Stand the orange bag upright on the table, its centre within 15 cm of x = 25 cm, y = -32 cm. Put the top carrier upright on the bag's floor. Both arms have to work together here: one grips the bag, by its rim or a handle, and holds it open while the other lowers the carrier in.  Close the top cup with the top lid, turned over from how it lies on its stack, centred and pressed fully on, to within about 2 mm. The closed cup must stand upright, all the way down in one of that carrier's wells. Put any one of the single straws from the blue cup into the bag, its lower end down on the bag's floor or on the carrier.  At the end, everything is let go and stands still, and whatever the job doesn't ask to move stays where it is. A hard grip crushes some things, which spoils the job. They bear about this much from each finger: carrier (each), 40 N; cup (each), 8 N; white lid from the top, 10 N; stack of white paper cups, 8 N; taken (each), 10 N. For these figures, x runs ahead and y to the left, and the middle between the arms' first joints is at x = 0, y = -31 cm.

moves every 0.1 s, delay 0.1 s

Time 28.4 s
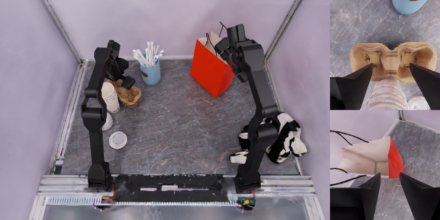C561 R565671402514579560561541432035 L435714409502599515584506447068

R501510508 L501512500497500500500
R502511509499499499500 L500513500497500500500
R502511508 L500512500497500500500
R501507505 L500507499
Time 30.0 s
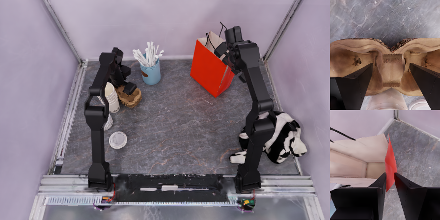C561 R569680405521583552565528429015 L434728407501600503584501446068

R503501497 L500503500499499500500
R503501497498500498495 L499504499
R503502496497500497495 L499504499
R503500496498500497500 L499504499499500500500
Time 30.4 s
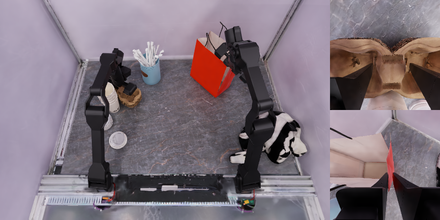C561 R570680404523584549566524428007 L434729407501600502584501446068

R503500496497500498500 L500504500
R503501496497500498500 L500504500499500500500
R503501496497500497500 L499504499
R501501498 L500503499
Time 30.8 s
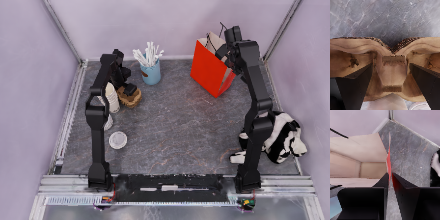C561 R571680402526585546566519428007 L434731407501600501584500446068

hold
R500500500500500500495 L500500500499500500494
R500501500500500500495 L500500500499500500494
L500499500500500500487
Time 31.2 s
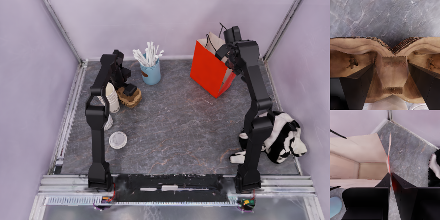C561 R572680402527585545567517427001 L434731406500600500584500446062

L500500500500500500487
L500500500500500500487
L500500500500500500487
L500500500500500500494
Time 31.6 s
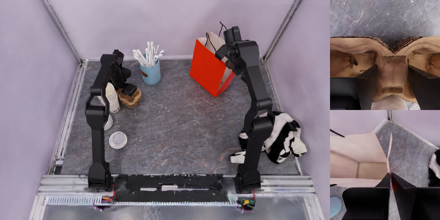C561 R572681402527585545567517427001 L434731406500600500584500446042

L500500500500500500487
L500500500500500500494
L500500500500500500494
L500500500500500500487
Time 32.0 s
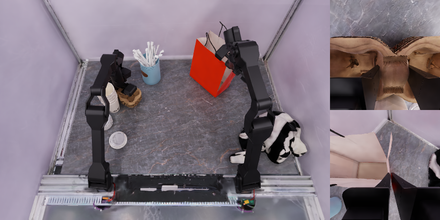C561 R572681402527585545567517427001 L434731406500600500584500446037

L501500500500500500494
L500500500500500500494
L499500500500500500494
L500500500500500500504
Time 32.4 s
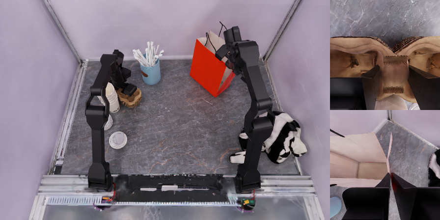C561 R572681402527585545567517427001 L434731406500600500584500446036

R500495494
R501489487
R501485483
R501485482
R501485483
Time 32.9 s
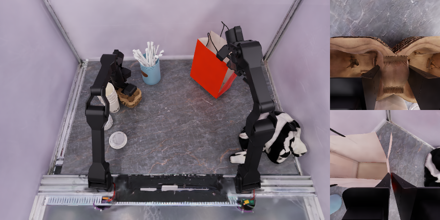C561 R572676397527585545567517428001 L434731406500600500584500446036

R501486483
R500491490
R500496497
hold
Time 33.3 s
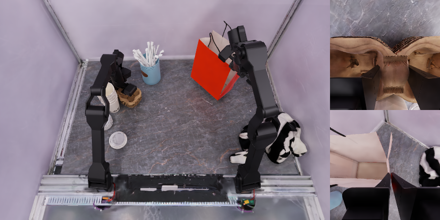C561 R572672392527585545567517428001 L434731406500600500584500446036

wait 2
R498500500499498500500
R492501499498494500500
R484502496498488501500
R476503493497481500500
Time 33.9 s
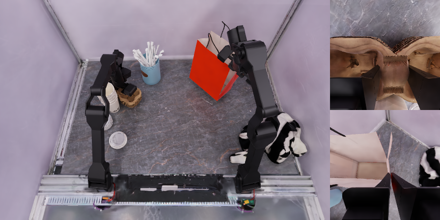C561 R570672391525586545570516431001 L434731406500600500584500446036

R469504491496475500500
R464504488495471500500
R460504485496467500500
R457504481497464500500
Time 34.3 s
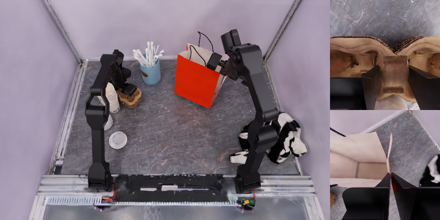C561 R558674387508589545590513459001 L434731406500600500584500446036

R456503479499462500500
R457503476500462500500
R459503474501462500500
R462502473502463501500
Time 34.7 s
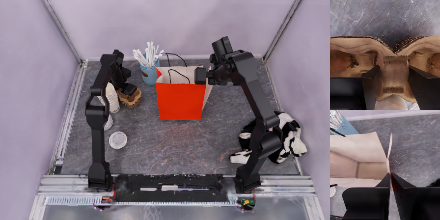C561 R541675379484590541599514509001 L434731406500600500584500446036

R465501472503465502500
R469500473504468502500
R474500476505473502500
R479500480504478502500
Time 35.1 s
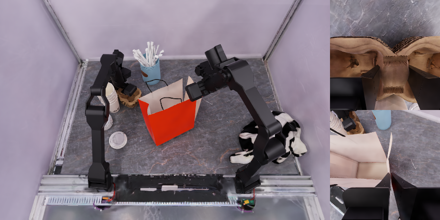C561 R527676368464588532583515553001 L434731406500600500584500446036

R485499485503483501500
R491499490502490501500
R497500496501496501500
hold
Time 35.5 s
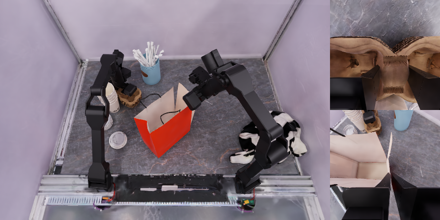C561 R521676363456586526570514570001 L434731406501600500584500446036

hold
hold
hold
R500502500
R500505499
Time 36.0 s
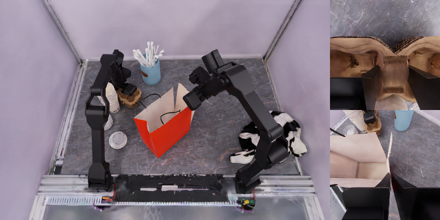C561 R522676363456586526570515570001 L434731406501600500584500446036

R499507500
R500505501
R500504500
R500505500
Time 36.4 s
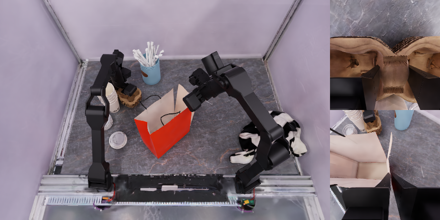C561 R522678363456586526570515570001 L434731406501600500584500446036

R499505500
R500505500
R500505500
R500505500
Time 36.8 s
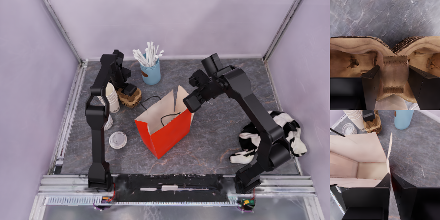C561 R522680363456586526570515570001 L434731406501600500584500446036

R500505500
R500505500
R499506500
R499506500
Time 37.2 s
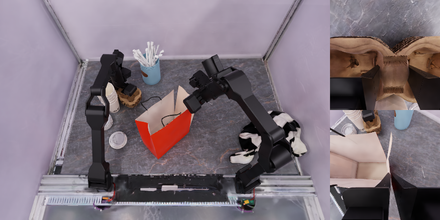C561 R522681363455585528570514570001 L434731406501600500584500446036

R499506500
R500505500
R500504500
R500504500503501503500
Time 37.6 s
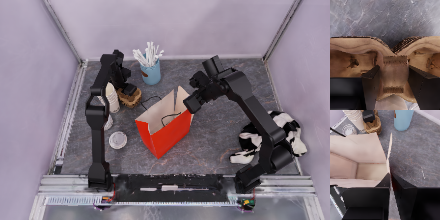C561 R522681363455584528570514570001 L434731407501600500584500446036

R500504500508502508500
R500503501511503511500
R500503501511503511500
R499503501511502511500
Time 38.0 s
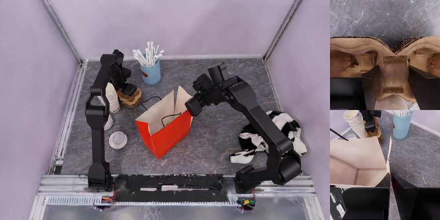C561 R521681363446574539570514570001 L434731407501600500584500446037

R499503500510502511500
R500504501510503511500
R499504501511503511500
R500505501506502507500
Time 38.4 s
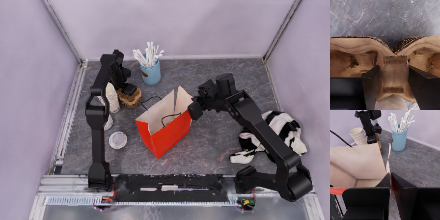C561 R521681363437557552571514570001 L434731407501600500584500446037

R500504500
R500503499
R500504499
R500504500
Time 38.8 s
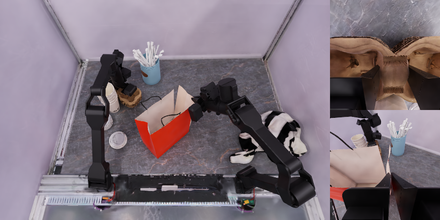C561 R521681364435552556571515569001 L434731407501600500584500446037

R500504500
R500503500
R501503500
R500502499
R500503500
R500502500
R500502500
R500503500
R500502500 L501492502502500500500
R500502500 L502483503504500500500
R500502500 L502476506506500500500
R500502500 L502474508508500499500
R500502500 L503469510511500499500
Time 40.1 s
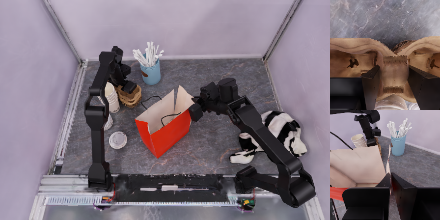C561 R521681363435552556571515569001 L435724408501600506584503446037

R500502500 L504465510513500499500
R500502500 L502457506514500499500
R500502500 L501450502513500498500
R500502500 L500444500515500498500
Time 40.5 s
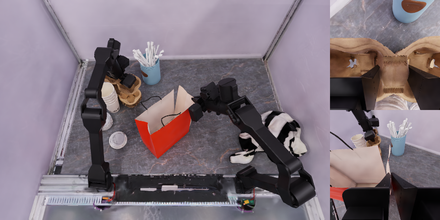C561 R521681363435552556571515569001 L436709412503597524584511447037

R500502500 L499443500517500498500
R500502500 L502443499518501499500
R500502500 L504445498518502499500
R500502500 L517455494517507500500
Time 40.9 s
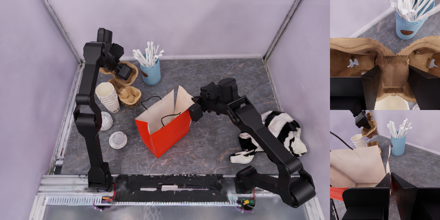C561 R521681363435552556571515569001 L437686412505589546584521450037

R500502500 L529466490515512502500
R500502500 L536474488512515503500
R500502500 L536475487512515503500
R500502500 L536473488512515503500
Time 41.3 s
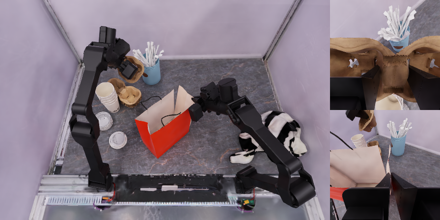C561 R521681363435552556571515569001 L448672409513578561575533442037

R500502500 L536474488512515504500
R500502500 L536473487513515504500
R500502500 L536474487513514503500
R500502500 L536475488512514503500
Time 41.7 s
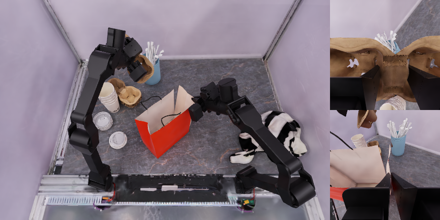C561 R521681363435552556571515569001 L463662404524567570560547435037

R500502500 L536474488512515504500
R500502500 L536473487512515504500
R500502500 L536473487513515503500
R499502500 L522484492508509502500
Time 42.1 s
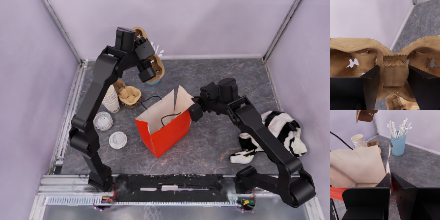C561 R521681363435552556571515569001 L478651399536556574543560433037

R500502500 L507495498503503501500
hold
R500502500 L499502501
R500502500
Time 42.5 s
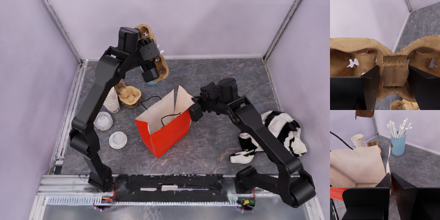C561 R521681363435552556571515569001 L482648398541553575538564434037

R500502500
R499502500
R500502500
R500502500
L502498497500501501500
R500502500 L510495490502506505500
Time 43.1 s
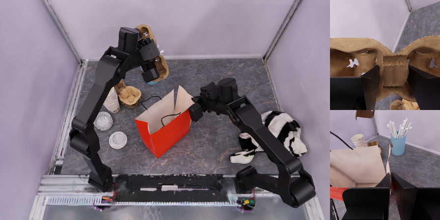C561 R521681363435552556571515569001 L482648398540553575538564434037

R500502500 L519489479506512509500
R500503500 L528486468509518512500
R500502500 L532482460512522514500
R500503500 L532480454514524516500
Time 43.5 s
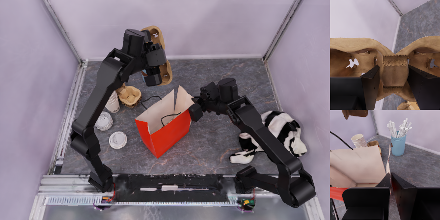C561 R521681363435552556571515569001 L491644388548552571517573434037

R500502500 L530480451516526516500
R500503500 L526481450516525515500
R500502500 L521482453516523513500
R500503500 L517486459514520512500
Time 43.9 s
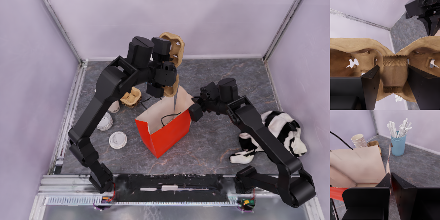C561 R521681363435552556571515569001 L503636368561549562479586452037

R500502499 L511490469511515509500
R500503500 L506494481506509505500
R500502500 L502498493502503502500
R500503500
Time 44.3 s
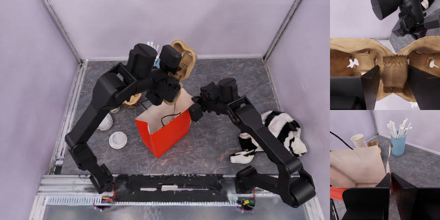C561 R521681363435552556571515569001 L507632357568548556463588469037

R500502500
R500503500
R500502500
R500503500
R500502500
R500502500
R500502500
R500502500 L500506499499500501500
R500502500 L498512498498500503500
R500502500 L498511499498500503500
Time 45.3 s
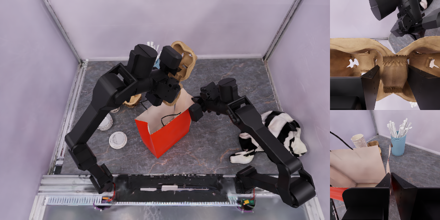C561 R521681363435552556571515569001 L507634357567550555462587468037

R500502500 L497510498498500502500
R500502500 L497512498498500502500
R500502500 L498510498
R500502500 L498510498498500502500
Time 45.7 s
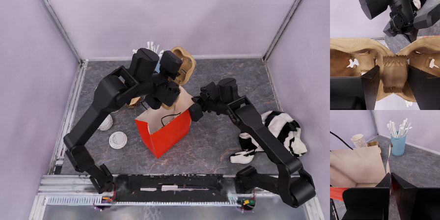C561 R521681363435552556571515569001 L506638356565554554459584466037

R500502500 L496512497498500503500
R500502500 L497511497498500503500
R500502500 L497511498498500503500
R500502500 L496511498498500502500
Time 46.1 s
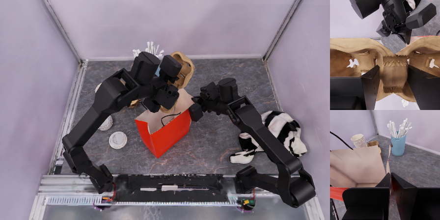C561 R521681363435552556571515569001 L505642355563557552456582463037

R500502500 L496510498498501502500
R500502500 L495510500497501502500
R500502500 L495511502497501502500
R500502500 L495510502498501502500
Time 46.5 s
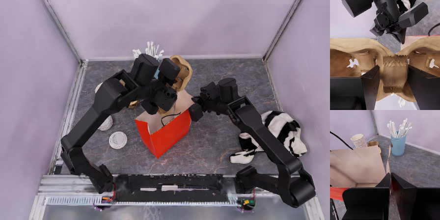C561 R521681363435552556571515569001 L503647355562561550454579461037

R500502500 L495510503498501502500
R500502500 L494509504497502502500
R500502500 L495508504497502502500
R500502500 L497510503497502501500
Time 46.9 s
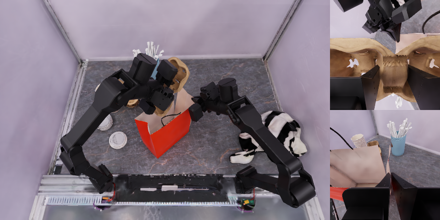C561 R521681363435552556571515569001 L501650356561564547451577459037

R500502500 L499513501496502501500
R500502500 L499511501497502502500
R500502500 L502509499497502501500
R499502500 L505511497497502501500
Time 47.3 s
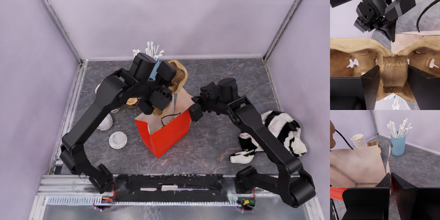C561 R521681363435552556571515569001 L500655357561567542448574457037

R500502500 L504510498497502501500
R500503500 L505510498497502501500
R500502500 L505512497496502501500
R500503500 L504510497497502501500
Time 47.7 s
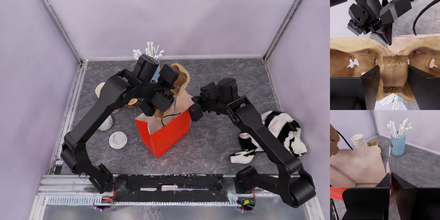C561 R521681363435552556571515569001 L501659356561570538446571455037

R500502500 L504510499496503501500
R500502500 L503512500495503501500
R500502500 L502510500496503500500
R500502499 L501512500495503501500
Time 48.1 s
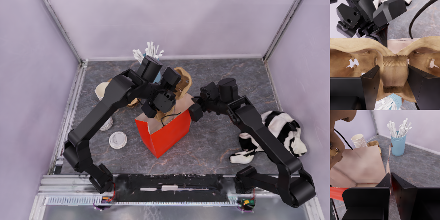C561 R521681363435552556571515569001 L503663355561573531444568453037

R500502500 L500513501494503501500
R499503500 L500511500495503501500
R500502500 L497510500496502502500
R500502500 L494512501495502503500
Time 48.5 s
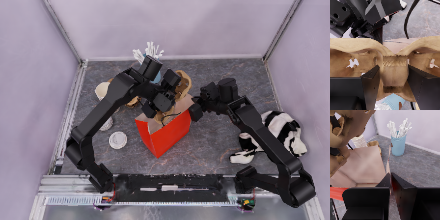C561 R521681363435552556571515569001 L503668355561575524441564450037

R500502500 L495510501496501502500
R500503500 L494509501497501503500
R500502500 L492511500497501504500
R500503500 L493509501497500503500
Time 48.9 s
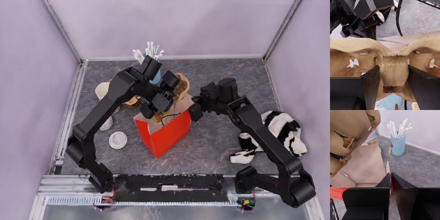C561 R521681363435552556571515569001 L501671355559578519438559448037

R500502500 L493509499497500503500
R500502500 L492510497496500504500
R500502500 L493509497496500504500
R500502499 L493508496497500504500
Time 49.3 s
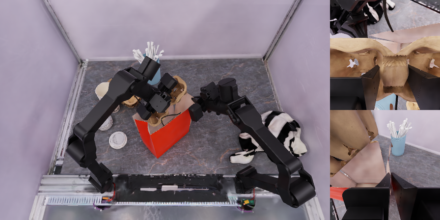C561 R521681363435552556571515569001 L497675355555582514435553445037

R500502500 L492509495497500505500
R500502500 L492508496497500504500
R500502500 L493508495497499504500
R500502500 L492510494496499505500
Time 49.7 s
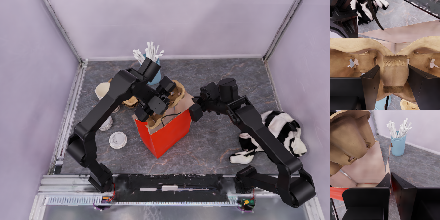C561 R521681363435552556571515569001 L494678353550586511432547443037

R499502500 L493508495497500504500
R500502500 L493508495497500504500
R500502499 L492510495496499505500
R500502500 L493509496497500505500
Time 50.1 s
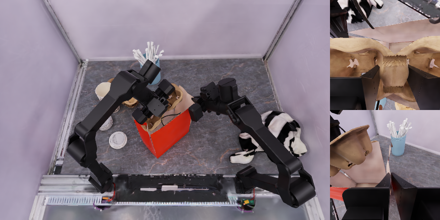C561 R521681363435552556571515569001 L492682351545589507430540441037

R500502500 L495510497497500505500
R500502500 L495512497496500505500
R500502500 L496511498497500504500
R500502500 L496511499497499504500
